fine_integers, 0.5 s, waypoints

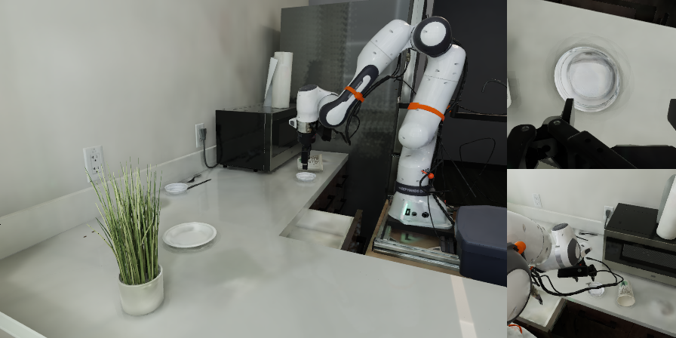R 421 14 89, 8 -28 -96, -23 93 -29, 87. Camera -31 1297 447, 47 -84 -27, -87 -49 0
42136,1447,8900,-3806,30407,-4552,8703

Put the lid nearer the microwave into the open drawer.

42534,1002,4943,-3928,30432,-4592,3342
